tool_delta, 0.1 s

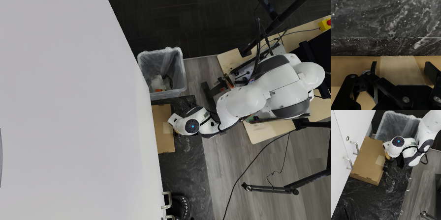R 58 1113 -26, -21 98 -3, 9 -1 -100, 88. Camera 1367, 0 100 8, 100 0 0

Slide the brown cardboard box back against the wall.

R457501520501496495499
